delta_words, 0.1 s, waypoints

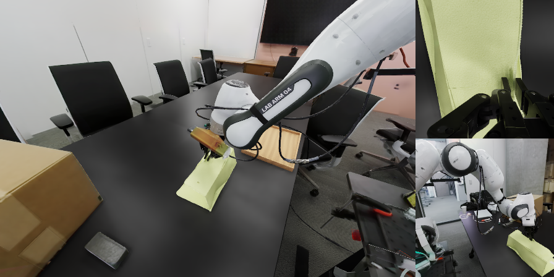R 11 448 495, -22 97 12, -83 -25 49, 8. Camera 574, 1 57 82, 100 -2 0

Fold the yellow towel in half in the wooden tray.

R left 30 down 30 away 20 cw 1 tipleft 1 close 8
